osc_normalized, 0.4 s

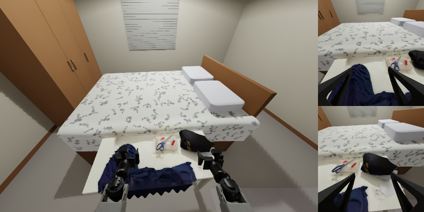R 447 -232 251, 93 2 -36, 1 -100 -1, 89. L 456 241 273, 95 0 -32, -1 -100 -1, 89. Base. Camera 157 61 879, 77 0 -64, -1 -100 0

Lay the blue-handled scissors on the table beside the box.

[0.000, 0.000, 0.000, 0.000, 0.000, 0.000, -0.98, 0.000, 0.000, 0.000, 0.000, 0.000, 0.000, -0.98, 0.125, -0.011, 0.002]
